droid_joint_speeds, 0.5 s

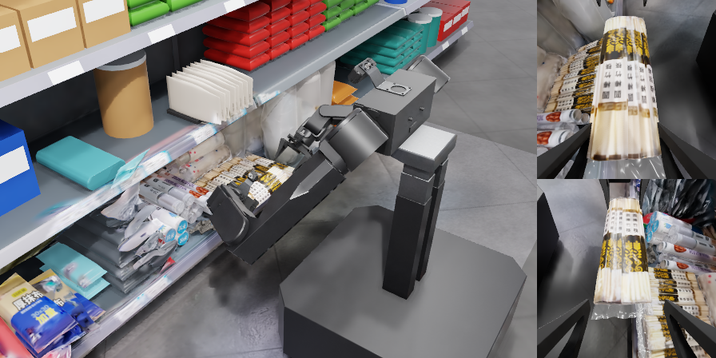R joints -29 38 40 -84 -5 56 1, 532 -128 227, 21 79 -58, 94 0 34, 80. L joints 34 -36 -53 80 6 -47 2, 538 94 198, 20 -79 -58, -94 1 -33, 68. Torso joints 272. Base. Camera -408 1289 1325, 48 -67 -56, -81 -58 0

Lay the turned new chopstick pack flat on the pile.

[0.00, -0.02, 0.01, 0.00, 0.01, -0.06, 0.04, 0.04, 0.01, 0.00, 0.00, 0.00, 0.00, 0.00, 0.00, 0.74, 0.000, 0.000, 0.000, 0.000]
